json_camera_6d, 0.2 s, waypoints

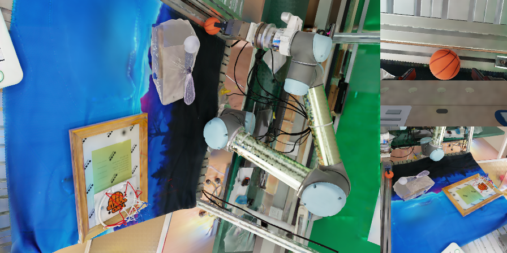R 125 -366 1027, -74 -37 56, 61 -5 79, 91. Camera 661, 78 20 -59
{"arm": {"position": [0.125, -0.366, 1.027], "rotation": [0.262, -0.928, -0.267, 0.614, -0.053, 0.788], "gripper": 0.091}}

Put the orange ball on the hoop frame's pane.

{"arm": {"position": [0.114, -0.370, 1.035], "rotation": [0.260, -0.929, -0.265, 0.614, -0.053, 0.787], "gripper": 0.091}}
